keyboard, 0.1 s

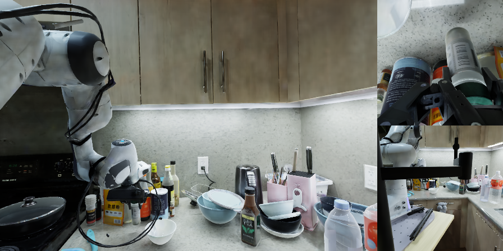R -249 360 826, -1 89 46, -100 0 -2, 41. Camera 477, 0 0 100, 100 2 0

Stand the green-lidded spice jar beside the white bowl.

> a2 f4 s4 x40
